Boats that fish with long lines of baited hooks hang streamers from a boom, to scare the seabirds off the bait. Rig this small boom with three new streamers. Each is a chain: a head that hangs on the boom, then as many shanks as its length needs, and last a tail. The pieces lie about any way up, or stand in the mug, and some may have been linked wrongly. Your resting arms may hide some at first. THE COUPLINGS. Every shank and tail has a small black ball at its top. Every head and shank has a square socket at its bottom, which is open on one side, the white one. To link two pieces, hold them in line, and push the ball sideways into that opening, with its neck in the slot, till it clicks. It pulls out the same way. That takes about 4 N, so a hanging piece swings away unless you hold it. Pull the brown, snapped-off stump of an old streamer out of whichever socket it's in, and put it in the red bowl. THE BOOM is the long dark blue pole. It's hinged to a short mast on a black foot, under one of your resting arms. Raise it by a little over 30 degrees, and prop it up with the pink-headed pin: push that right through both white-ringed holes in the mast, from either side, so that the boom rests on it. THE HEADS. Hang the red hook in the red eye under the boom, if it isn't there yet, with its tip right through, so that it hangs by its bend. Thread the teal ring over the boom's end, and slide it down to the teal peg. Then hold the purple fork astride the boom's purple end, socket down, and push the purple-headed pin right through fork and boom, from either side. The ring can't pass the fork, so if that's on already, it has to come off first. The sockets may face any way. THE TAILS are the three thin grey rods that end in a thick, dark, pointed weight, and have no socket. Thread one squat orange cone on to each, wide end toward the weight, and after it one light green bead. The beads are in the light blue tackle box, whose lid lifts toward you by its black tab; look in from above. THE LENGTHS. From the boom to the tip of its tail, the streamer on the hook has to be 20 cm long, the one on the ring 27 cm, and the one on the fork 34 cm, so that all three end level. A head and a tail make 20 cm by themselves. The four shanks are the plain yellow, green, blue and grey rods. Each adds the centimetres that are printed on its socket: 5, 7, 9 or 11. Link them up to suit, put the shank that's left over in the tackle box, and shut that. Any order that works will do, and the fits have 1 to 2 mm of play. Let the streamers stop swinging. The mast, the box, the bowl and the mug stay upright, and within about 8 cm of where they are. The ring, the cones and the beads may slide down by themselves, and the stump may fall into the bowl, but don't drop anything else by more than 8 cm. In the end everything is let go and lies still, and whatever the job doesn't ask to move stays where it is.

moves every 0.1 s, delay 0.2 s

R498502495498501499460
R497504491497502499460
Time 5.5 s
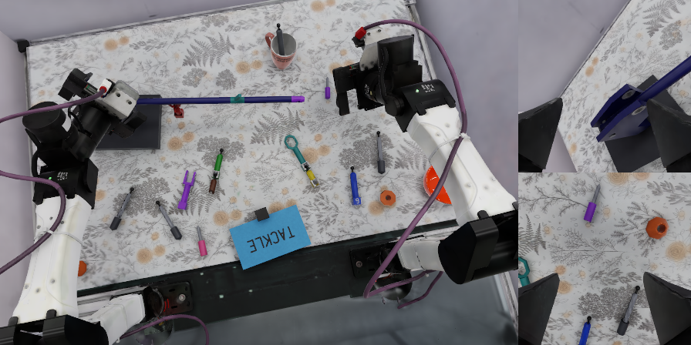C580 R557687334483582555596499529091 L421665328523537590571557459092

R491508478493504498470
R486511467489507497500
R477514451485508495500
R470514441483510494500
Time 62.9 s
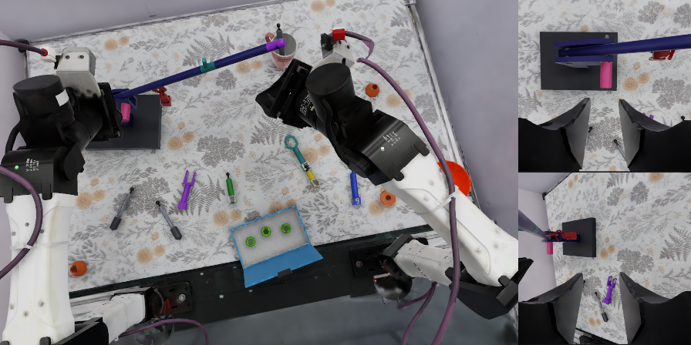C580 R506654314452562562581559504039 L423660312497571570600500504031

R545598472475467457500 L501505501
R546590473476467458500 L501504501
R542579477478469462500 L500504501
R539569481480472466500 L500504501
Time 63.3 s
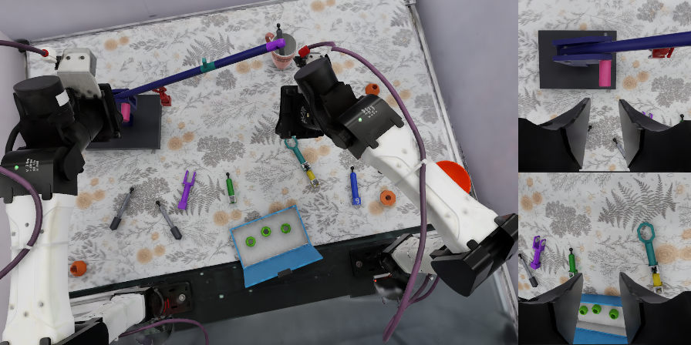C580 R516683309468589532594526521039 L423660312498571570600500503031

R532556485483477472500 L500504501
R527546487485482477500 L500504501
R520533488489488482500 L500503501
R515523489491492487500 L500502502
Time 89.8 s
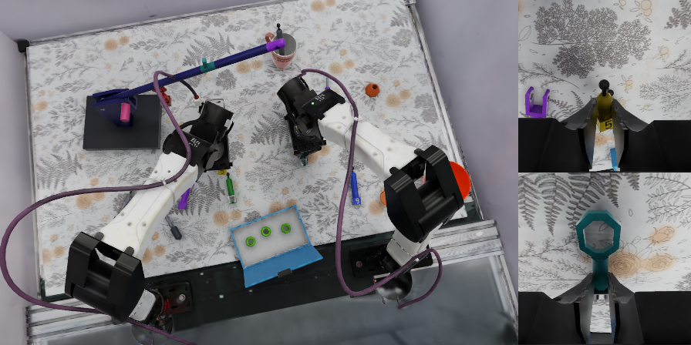C580 R527716306495600508598504519014 L473708298506596526599492507015

R514507492496502494490 L490514504495492503490
R514508491496502494490 L491510502496494502490
R514506491496502494490 L492507500497495501490
R514506491496502495490 L492506499497495501490
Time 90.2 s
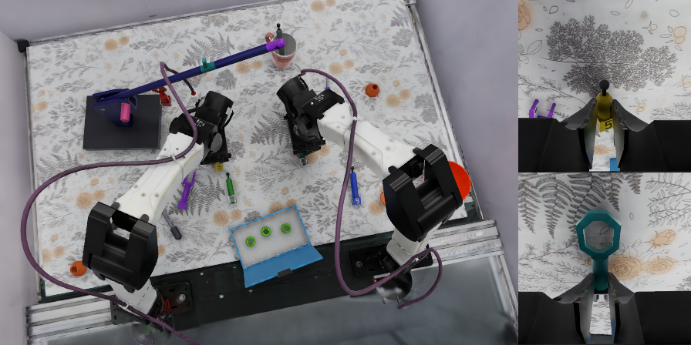C580 R527717306495600508598504519015 L470716300499599517599499515015

R514506491496502495490 L492503498497495501490
R513506491496502495490 L493502496496496501490
R510505492497502496490 L493502496496496501490
R507503493497501497490 L493501496497496501490
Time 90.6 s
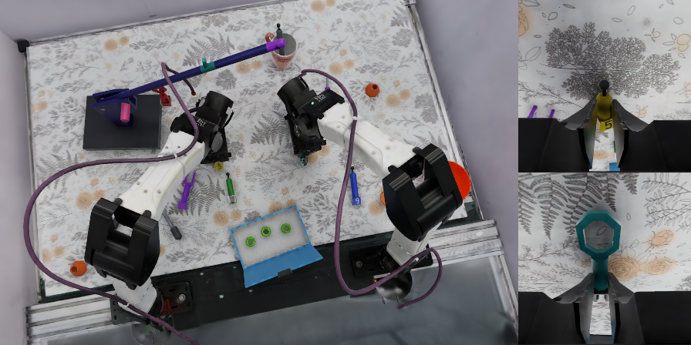C580 R528718306496600507598502518015 L470717301499599517599498515015

R505501494498500498490 L493500496497496501490
R503500497 L493499496497496501490
R501500498 L493499496497496501490
L494499495497497501490
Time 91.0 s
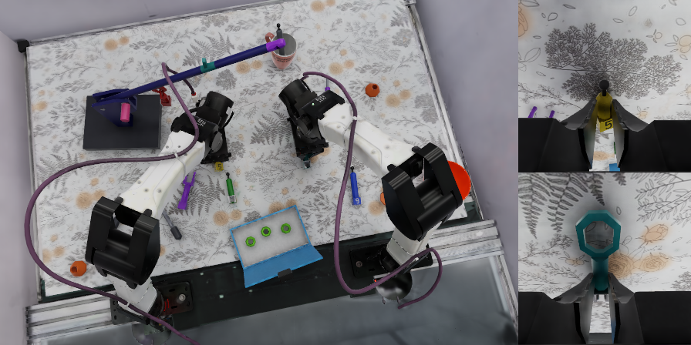C580 R530718304499600505599500517014 L469718301499599516599498516015

L497499496498498501490
L499499497
hold
hold
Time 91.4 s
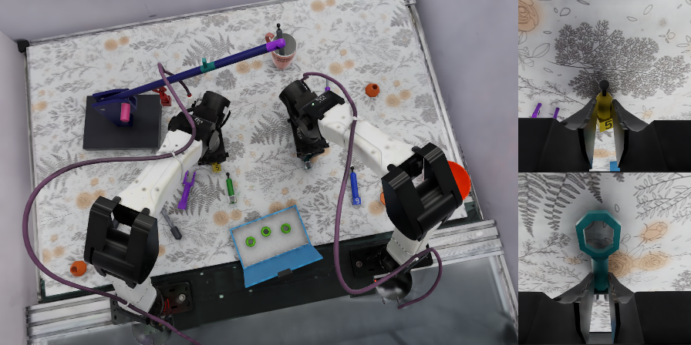C580 R530718304499600505599500517015 L468718300498599514598500519015

hold
L501499501
L501499501
L501499501
L501499501
L501499501
L501499501
L501499501
L501499501
L501499501
L501499501
L501499501
L501499501
R500501499499500500518 L501501500500500500518
R501503498499500499518 L500503498499500500518
R500502499499500499517 L500501499499500500517
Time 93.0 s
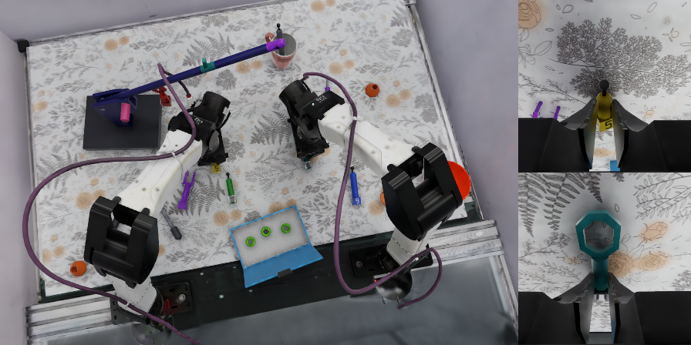C580 R530719304499600505599500517015 L468718300497599514598500520016

R500501499 L500500500
R500500500500500500500 L500500500500500500500
L500500499
R501497499 L500498497
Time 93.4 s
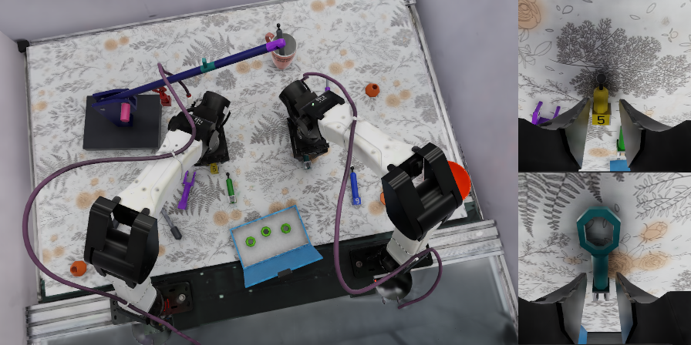C580 R530719304499600505599500517031 L468717300497599514598500520032

R501494498 L499495496
R503489495498500499500 L498491493498500501500
R505485492497500498500 L497487490496500502500
R506476492497500498532 L496479489496501501500
R506468495499500499532 L494473489497502501500
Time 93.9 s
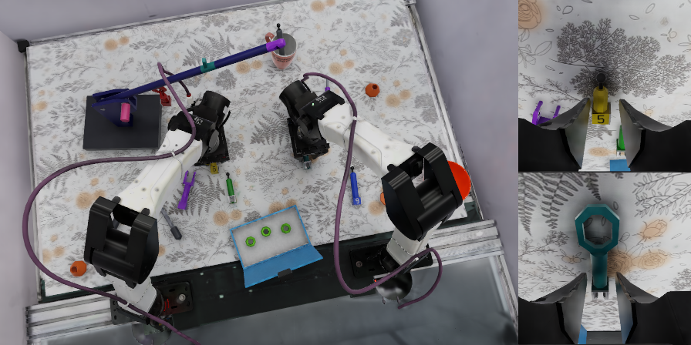C580 R531718303500600503599499517031 L468717300497599513598500520032

R508460501504501501523 L490470487500505500512
R510453506510502503500 L487467487504509499512
R522453504515504505500 L476470480506515498509
R535458501518505504500 L464478471506520499500
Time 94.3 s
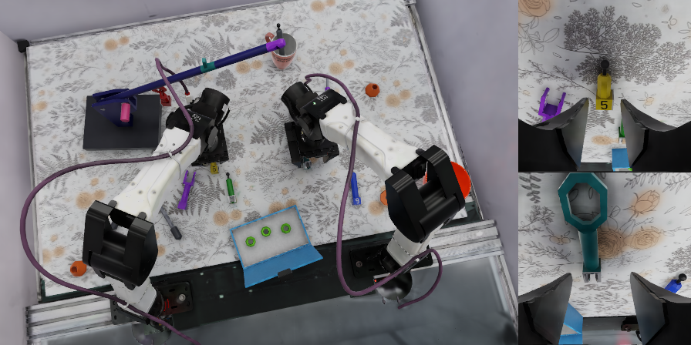C580 R534713300503600500599497517063 L467710298497599513598501517043

R553472488517506503500 L449491458503524500500
R562482484518505502500 L442498453502527500500
R568493478518504501500 L437503450501530499500
R569499476518502501500 L434505450501532499500
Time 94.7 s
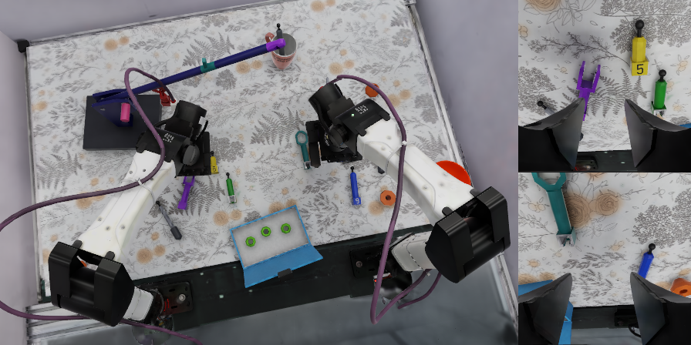C580 R548703294500599514600499509063 L452705286498599517600502501044

R565505476517501501500 L434507455502533498500
R561509476515500501500 L434509458502534498500
R550511481513501501500 L439510466502531498500
R540511485512502501500 L443510471502527498500
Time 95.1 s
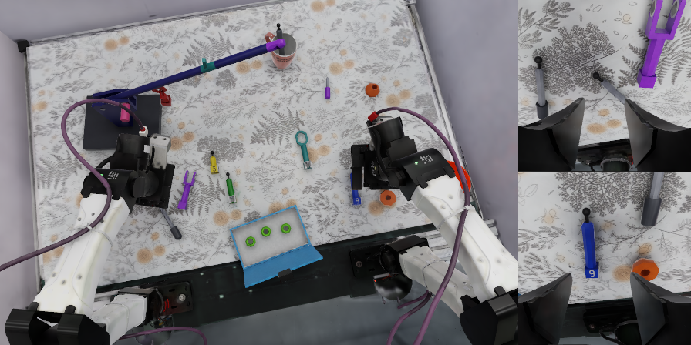C580 R571705282501596527600499500063 L429705271501599517598503480044

R525508493509502501500 L455509478501520497500
R517505498508503501500 L463509482501514497500
R508501504506501501500 L477508487500508496500
R504499506505501501500 L486508488500503495500
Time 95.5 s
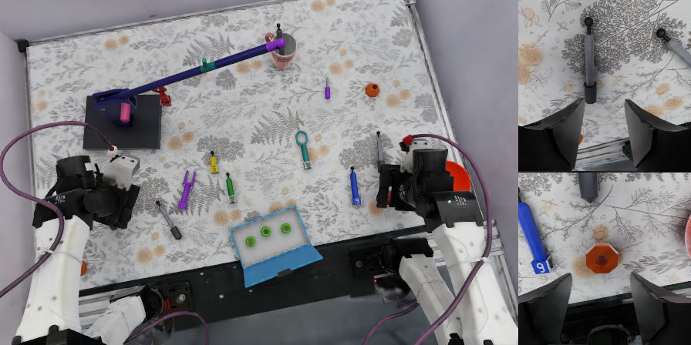C580 R582708275504594533600498493063 L411706265502598518595504468044

R500497508505499501500 L497508492499502495500
R499497509504499501500 L503508494499502494500
R499497509504499501500 L508508496499503494500
R499498509504499501500 L508508496499503494500
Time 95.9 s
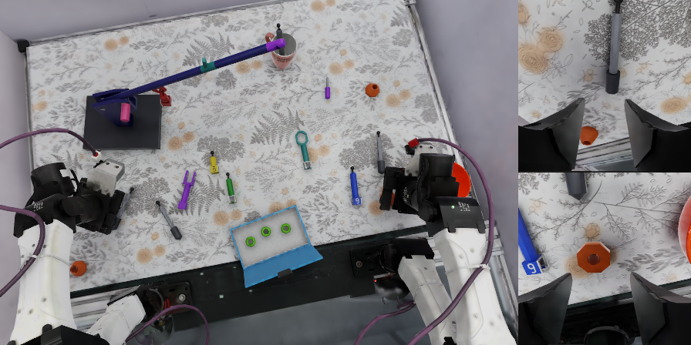C580 R584709274505594535600498491063 L404706263501598519594505467044

R499498509504499501500 L508507496499502494500
R499498508504499501500 L508507496499502494500
R499498506503499501500 L507507495499502495500
R499499503 L506506495499501496500
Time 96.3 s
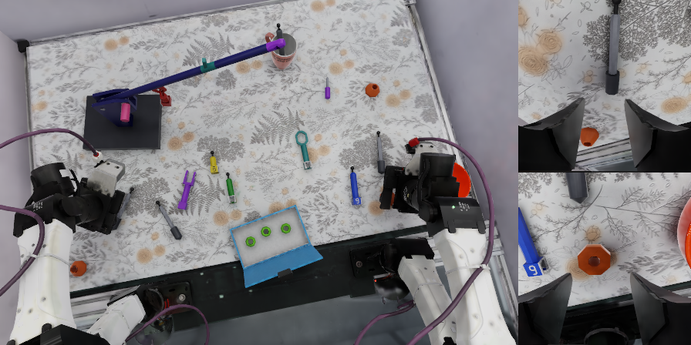C580 R584708276504593537600499491063 L404707263504598519594503465044

L504503497
L502501499
hold
hold
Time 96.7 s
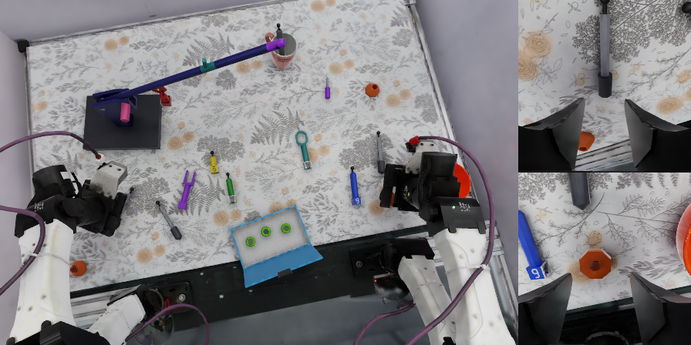C580 R584708277504592538600500491063 L406708262507598518593500464044

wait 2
L499501501500500501500
L498503503501500501500
L497507506502500502500
L495511509504500503500
L495514510504500503500
L495516510504501503500
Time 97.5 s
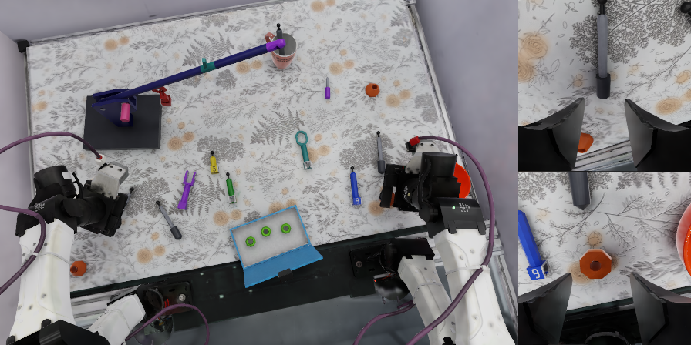C580 R584708277504592538600500492063 L406710262508598518593499464044

L496516508503501502500
L497515506
L498512504501500502500
L498510503501500501500
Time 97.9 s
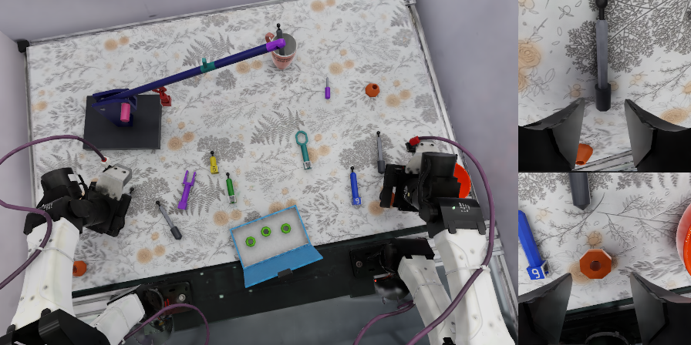C580 R584708277504592538600500492063 L406716261508598517593499464044

L498506504
L498503504
L497501505
L497500506
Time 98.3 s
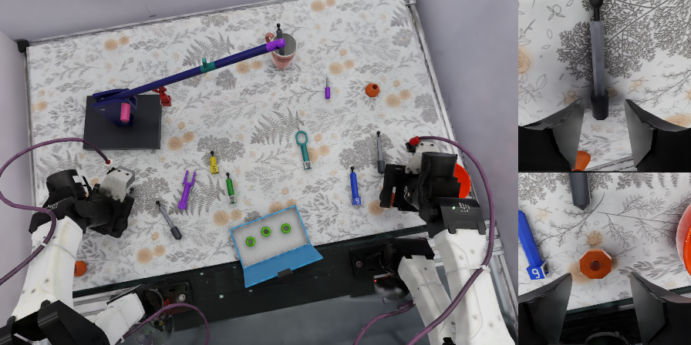C580 R584708277504592538600500492063 L407718260509598516593498464044

L497500506
L497500505
L498500504
L498500503
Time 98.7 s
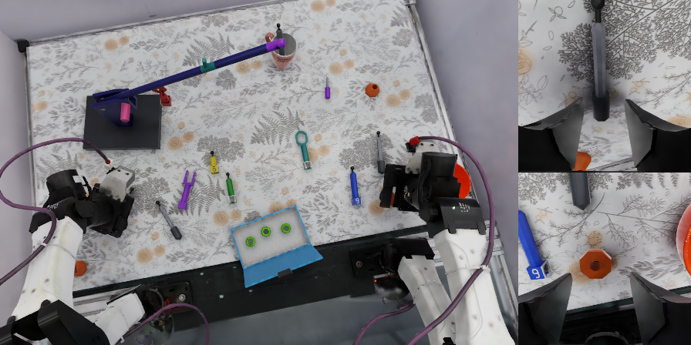C580 R584708277504592538600500492063 L406718261508598517593498464044

hold
hold
hold
hold
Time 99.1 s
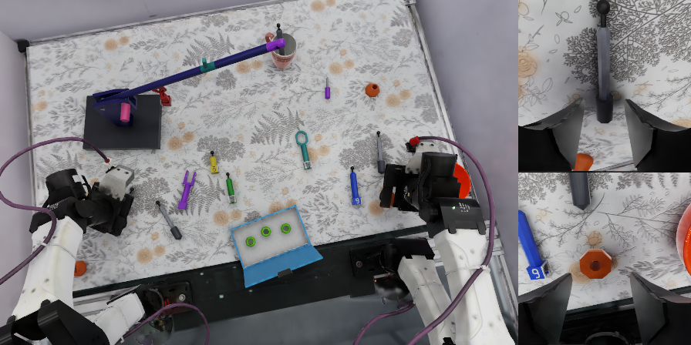C580 R584708277504592538600500492063 L406718262508598518593500464044

L500499499
L499499498
L499499498499500501460
L500499498499500501460
L500499498499500500469
L499499499499500501484
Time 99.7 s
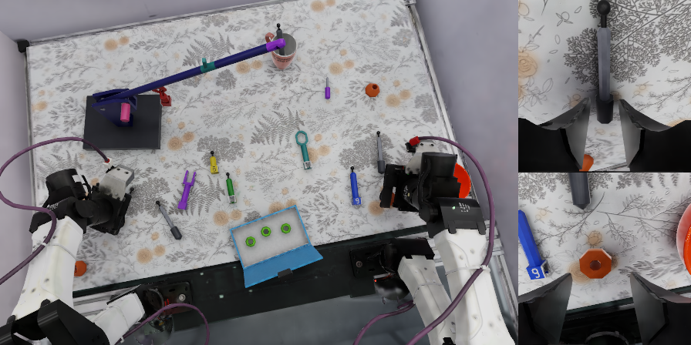C580 R584708276504592538600500492063 L406718262508598518593500464017

L499499499499500501484
L499499498499500500484
L500499498
L500499499
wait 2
R500500499498500500500
R499501497496500500500
R498502494489500501500
R497502492484500502500
R496501493477500502500
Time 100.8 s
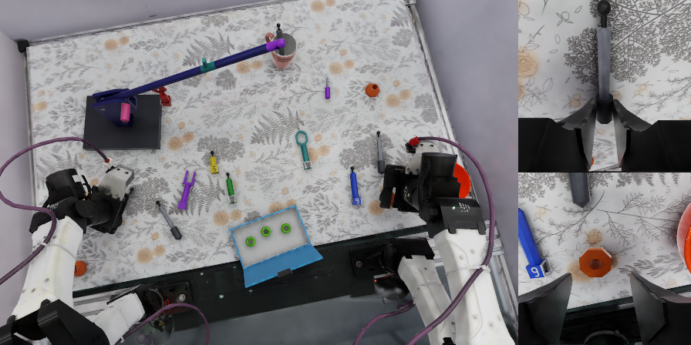C580 R584709275503593536600500492063 L406718262507598518593500464018

R496496497475500502500
R496494502475499502500
R495496503475499502500
R495500508481499502500
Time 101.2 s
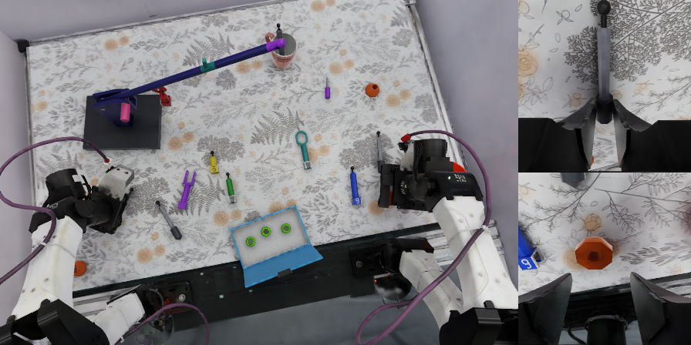C580 R584712273502600507600499492063 L406718262507598518593500464018

R496504512486499502500
R497507512491500501500
R497508512495499501500
R497506510498499500500
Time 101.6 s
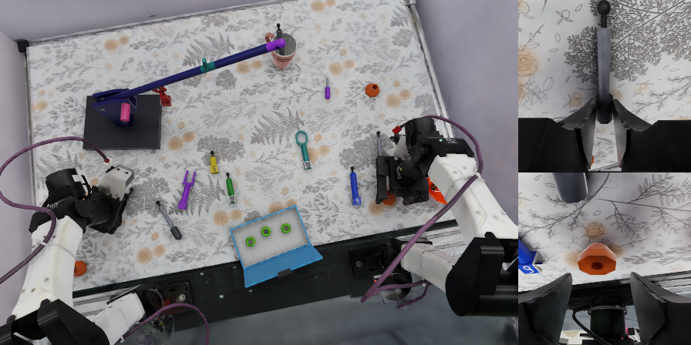C580 R583715274500599487600499492063 L406718262507598518593500464018

R498504509500499500500
R498502508
R498501506500500500500
R498500505
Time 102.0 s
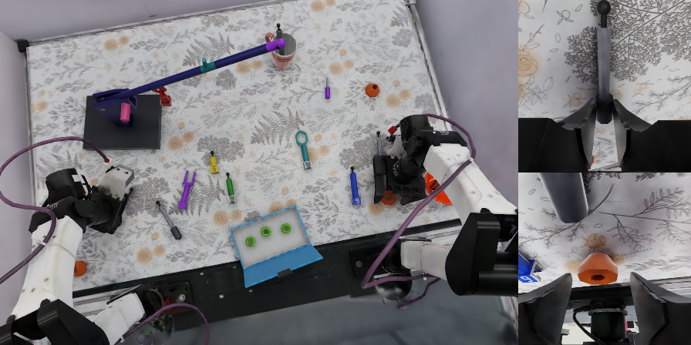C580 R583717274500599484600499493063 L406718262507598518593500464018

R498500504
R498499505
R498499505
R499499505
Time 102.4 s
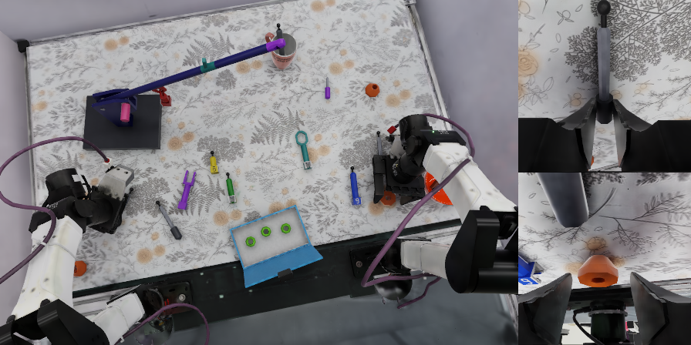C580 R583717274500599483600499493063 L406718262507598518593500464018

R499498505
R499498505
R500498503
hold
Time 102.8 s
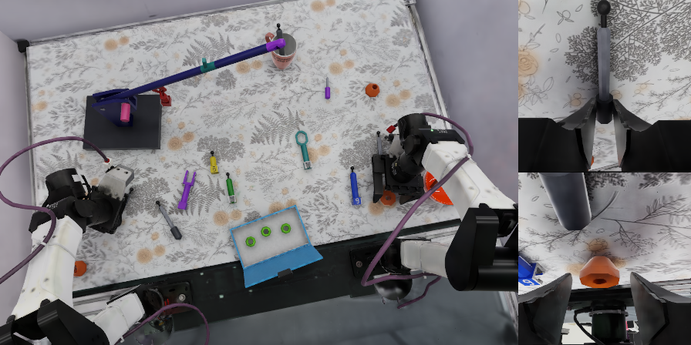C580 R582717275500599483600499493063 L406718262507598518593500464018

hold
hold
hold
R500500500500500500460
R500500500500500500460
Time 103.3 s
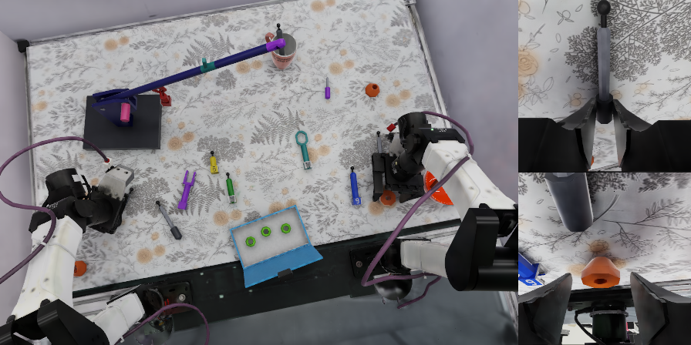C580 R582717275500599484600499493063 L406718262507598518593500464018

R500500500500500500460
R500500500500500500463
R500500500500500500463
R500500500500500500463
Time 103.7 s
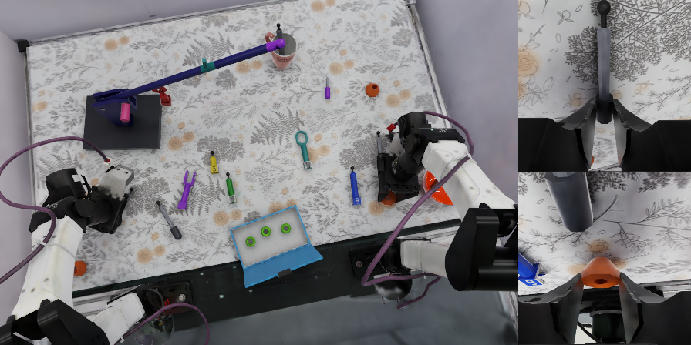C580 R582717275500599484600499493037 L406718262507598518593500464018

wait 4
R500498497499500500490
R500495495498500500490
R499491497499501500490
R498487498501501500490
R495485513511503499490
R492483527520504498490
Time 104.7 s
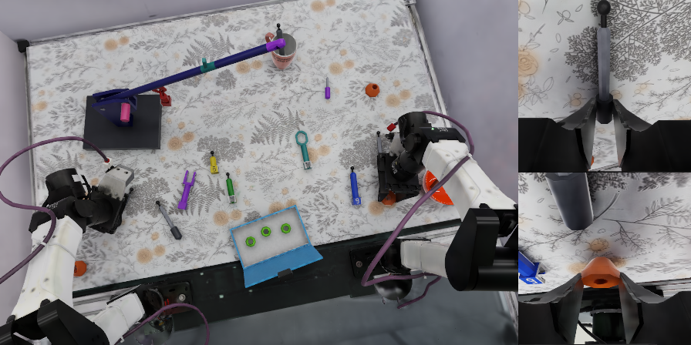C580 R582716276500599484600499492037 L406718262507598518593500464018

R488481552536505496490
R485481574548506495490
R482479585558506494490
R482477587561507494490
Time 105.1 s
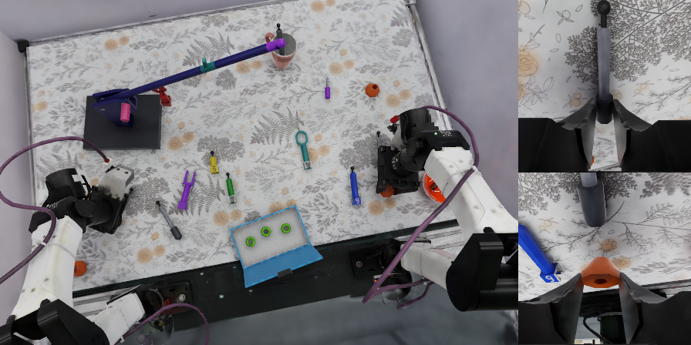C580 R578711285501600508600500490037 L406718262507598518593500464018

R481478576559506496490
R480475571557506497490
R482480558550505499490
R482484548543504500490
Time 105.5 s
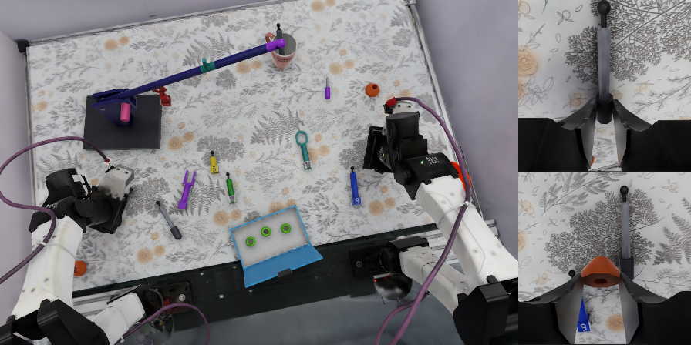C580 R571707304504583556600501491037 L406718262507598518593500464018

R488495532531503501490
R492504521522502501490
R498512511513502500490
R501517504507502499490
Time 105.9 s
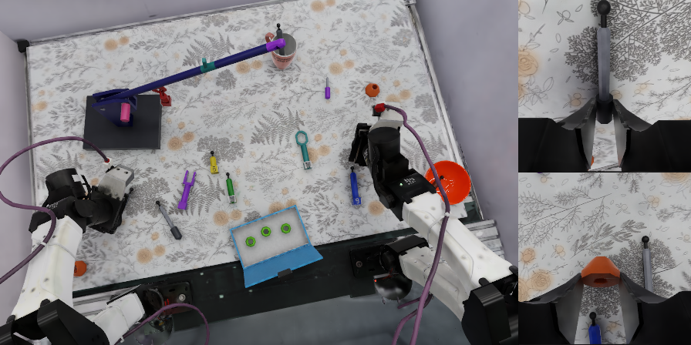C580 R565708312503564577600502494037 L406718262507598518593500464018

R503512502505502499490
R504508502505503499490
R504505501505503499490
R504504501504503499490
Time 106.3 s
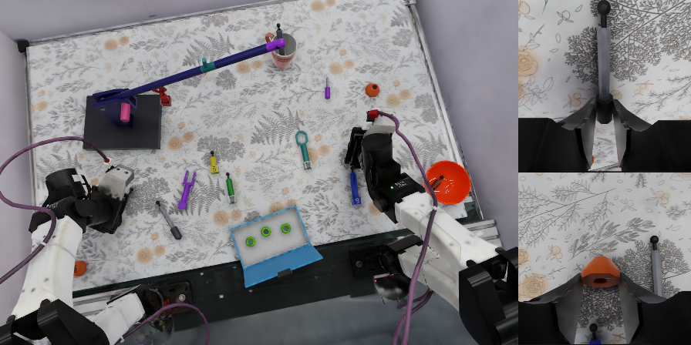C580 R565714312504564577600501494037 L406718262507598518593500464018

R504503501504502499490
R505501501504502499490
R505500501504502499490
R505500501504502499490
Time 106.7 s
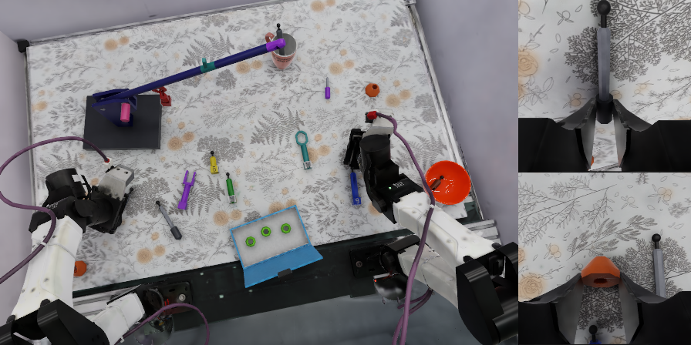C580 R564715312504564577600501494037 L406718262507598518593500464018

R505500501504502499490
R505500501504502499490
R504499502504502499490
R503500501503502499490
